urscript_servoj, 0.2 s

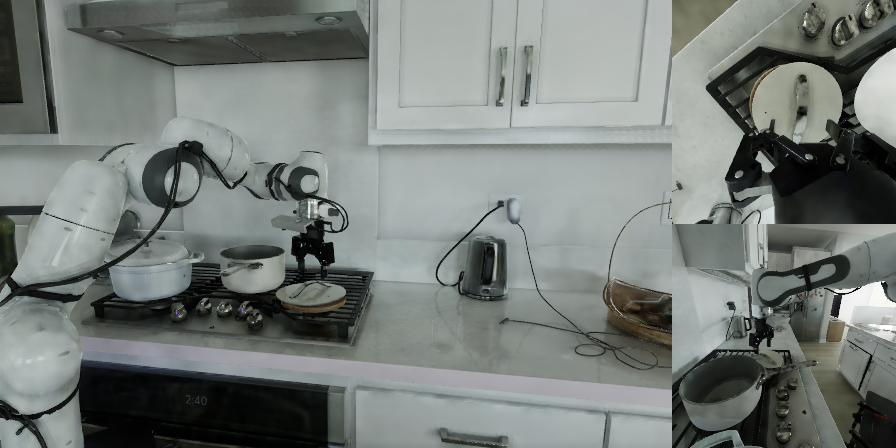R joints 10 25 11 -83 -5 108 8, 649 228 120, -1 1 -100, -23 97 1, 87. Camera 50 -810 470, 54 82 -17, 84 -55 0
servoj([0.1827, 0.4449, 0.1932, -1.4463, -0.0880, 1.8850, 0.1322])
rq_move(0)

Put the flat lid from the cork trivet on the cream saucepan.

servoj([0.1873, 0.4416, 0.1867, -1.5203, -0.0954, 1.9590, 0.1842])
